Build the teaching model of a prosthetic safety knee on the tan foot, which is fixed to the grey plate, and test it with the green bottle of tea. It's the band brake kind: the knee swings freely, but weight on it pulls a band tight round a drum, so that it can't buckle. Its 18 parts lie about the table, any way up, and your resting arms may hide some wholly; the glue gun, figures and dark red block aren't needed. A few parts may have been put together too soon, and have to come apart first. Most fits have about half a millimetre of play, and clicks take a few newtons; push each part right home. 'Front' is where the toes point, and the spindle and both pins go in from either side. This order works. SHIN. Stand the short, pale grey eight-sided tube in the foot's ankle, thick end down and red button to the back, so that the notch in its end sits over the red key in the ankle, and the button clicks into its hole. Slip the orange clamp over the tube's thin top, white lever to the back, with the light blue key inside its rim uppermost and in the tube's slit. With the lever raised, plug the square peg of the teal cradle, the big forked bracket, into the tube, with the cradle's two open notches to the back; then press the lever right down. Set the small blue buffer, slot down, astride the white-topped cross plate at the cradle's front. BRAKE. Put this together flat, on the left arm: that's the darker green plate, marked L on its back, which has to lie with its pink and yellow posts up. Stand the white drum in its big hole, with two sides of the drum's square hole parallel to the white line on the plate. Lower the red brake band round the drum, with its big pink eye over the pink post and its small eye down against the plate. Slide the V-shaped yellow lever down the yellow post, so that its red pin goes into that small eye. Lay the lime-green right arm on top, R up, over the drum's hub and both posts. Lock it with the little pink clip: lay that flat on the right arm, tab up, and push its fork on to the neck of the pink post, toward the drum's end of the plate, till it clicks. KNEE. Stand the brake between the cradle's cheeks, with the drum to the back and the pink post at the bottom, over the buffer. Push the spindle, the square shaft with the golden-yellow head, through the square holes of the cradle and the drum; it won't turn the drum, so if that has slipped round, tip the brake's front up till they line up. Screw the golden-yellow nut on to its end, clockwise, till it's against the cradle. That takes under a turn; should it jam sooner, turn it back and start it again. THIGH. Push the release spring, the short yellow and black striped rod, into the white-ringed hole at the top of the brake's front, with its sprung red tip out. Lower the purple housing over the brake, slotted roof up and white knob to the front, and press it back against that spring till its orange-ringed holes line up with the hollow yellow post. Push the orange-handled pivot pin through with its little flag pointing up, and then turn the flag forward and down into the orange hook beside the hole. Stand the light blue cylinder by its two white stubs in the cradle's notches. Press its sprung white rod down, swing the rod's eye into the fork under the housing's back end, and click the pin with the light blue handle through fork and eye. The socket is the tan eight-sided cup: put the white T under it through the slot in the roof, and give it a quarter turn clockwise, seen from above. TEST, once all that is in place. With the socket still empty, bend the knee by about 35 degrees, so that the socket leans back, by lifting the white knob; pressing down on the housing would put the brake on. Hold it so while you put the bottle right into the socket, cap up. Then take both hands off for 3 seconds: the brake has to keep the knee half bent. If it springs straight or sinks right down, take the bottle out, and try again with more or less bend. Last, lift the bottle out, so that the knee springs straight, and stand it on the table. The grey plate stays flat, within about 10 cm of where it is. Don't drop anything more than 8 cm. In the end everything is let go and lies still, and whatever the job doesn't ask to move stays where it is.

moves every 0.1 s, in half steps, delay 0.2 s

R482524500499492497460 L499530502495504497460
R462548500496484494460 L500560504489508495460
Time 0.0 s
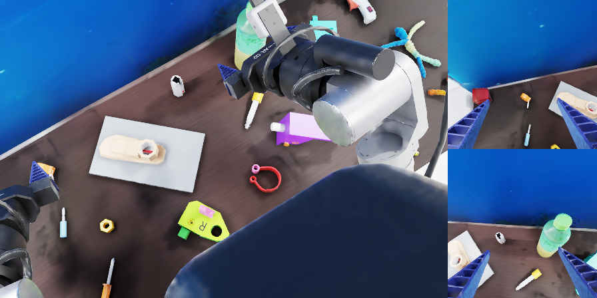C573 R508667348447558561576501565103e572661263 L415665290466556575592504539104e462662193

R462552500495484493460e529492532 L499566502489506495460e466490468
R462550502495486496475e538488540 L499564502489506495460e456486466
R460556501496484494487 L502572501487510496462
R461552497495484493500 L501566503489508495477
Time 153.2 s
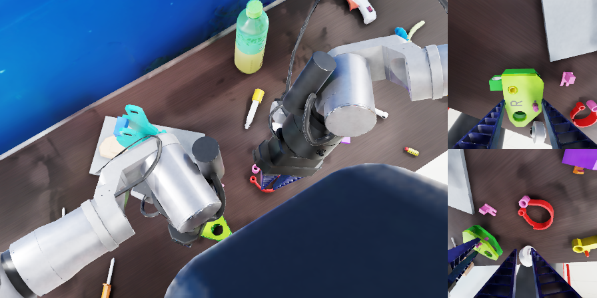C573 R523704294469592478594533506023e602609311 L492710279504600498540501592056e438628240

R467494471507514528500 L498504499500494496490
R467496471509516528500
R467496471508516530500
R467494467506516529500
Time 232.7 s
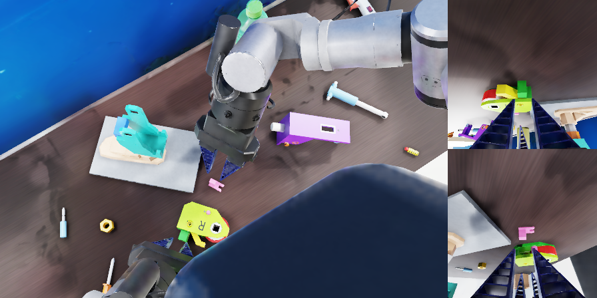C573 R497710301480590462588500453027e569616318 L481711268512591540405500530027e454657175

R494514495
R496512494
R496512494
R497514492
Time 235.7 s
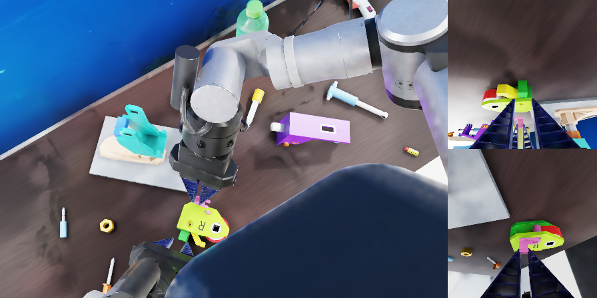C573 R489707287486591460594500466012e559616317 L481711268513591540405500530027e454657175

R493506492
R493506492502496501490
R495504493
R494502495
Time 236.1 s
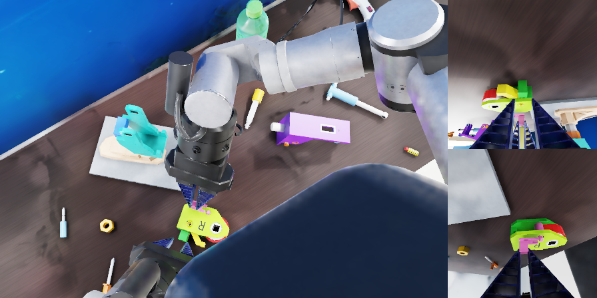C573 R488708285487591460595500469012e557617317 L481711268513591540405500530027e454657175

R496500498e500510496
hold
hold
R496498498
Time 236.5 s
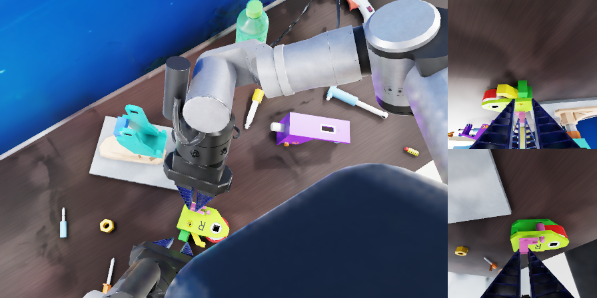C573 R487708284487591460595501470012e556618316 L481711268513591540405500530027e454657175

hold
hold
hold
hold
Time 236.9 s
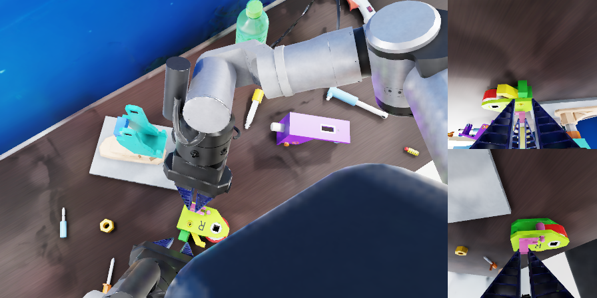C573 R487708284487591460595501469012e557619316 L481711268513591540405500530027e454657175

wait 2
L502514505
L503524508499498497500
L504528506
L500516504
L500512504
L502512505
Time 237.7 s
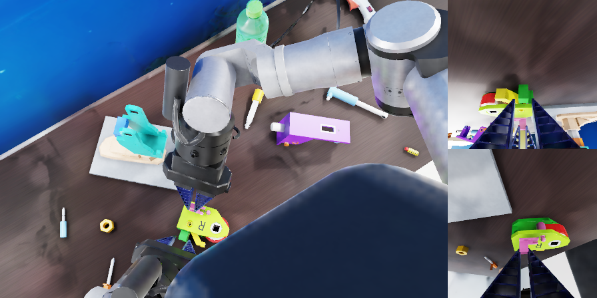C573 R487708284486591460595501469012e557619316 L482714269513591540404501529027e455657175

L502514505
L500514504
L500514504
L500514504
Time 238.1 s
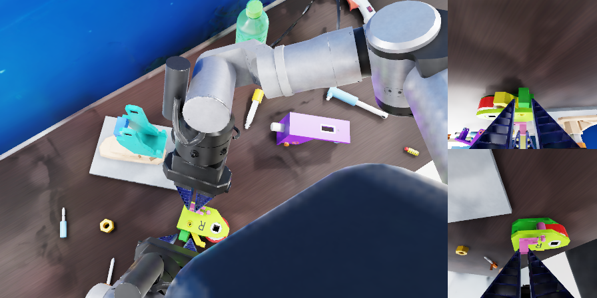C573 R487708284486591460595501469012e557619316 L482717270514591540404501529027e456658176

L500510504
L499504502499500502473
L500502500499500502473
L501502498500500500484
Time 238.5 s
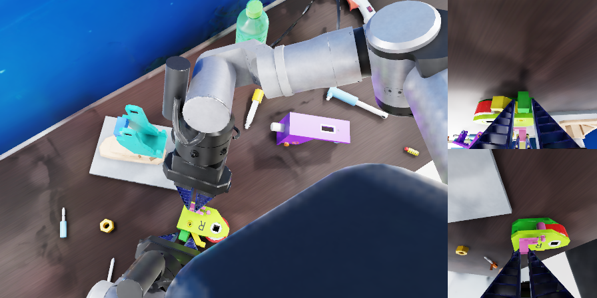C573 R487708284486591460595501469012e557619316 L483719271513591540404501529022e456658177

L499502497500500500484
L499502497500500500484
hold
hold
